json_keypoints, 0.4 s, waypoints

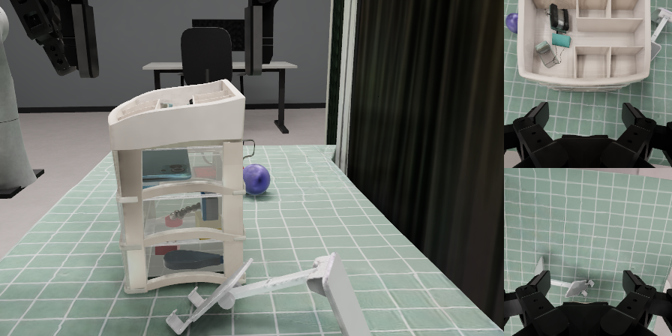R 463 -421 293, 0 0 -100, -99 -10 0, 85. L 302 -97 272, 38 3 -93, 9 -100 0, 85. Camera 493 -677 308, 6 96 -29, 100 -6 0
{"right": {"points": [463.2, -421.0, 412.6, 515.6, -415.5, 292.7, 411.2, -426.1, 292.6]}, "left": {"points": [256.9, -100.6, 382.9, 306.9, -149.2, 272.0, 297.6, -44.6, 271.7]}}

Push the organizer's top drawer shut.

{"right": {"points": [463.3, -420.8, 413.2, 516.0, -415.2, 293.5, 411.7, -424.8, 292.9]}, "left": {"points": [256.5, -100.5, 383.4, 305.2, -148.3, 271.6, 295.5, -43.8, 272.0]}}
